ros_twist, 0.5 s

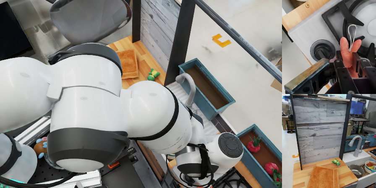R 571 -285 156, 0 0 -100, 91 -42 0, 22. Camera 271 -357 1080, 24 47 -85, 89 -46 0

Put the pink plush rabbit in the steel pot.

twist: {linear: {x: 0.011, y: 0.231, z: 0.037}, angular: {x: -0.01, y: 0.05, z: 0.84}}
gripper: {position: 0.000}
